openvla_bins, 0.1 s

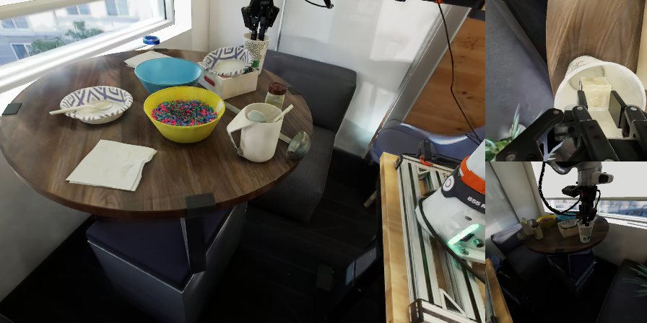R 49 -402 834, -9 76 65, -79 34 -51, 30. Camera 364, 10 -74 -66

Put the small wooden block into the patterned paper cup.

128 130 129 128 128 128 1
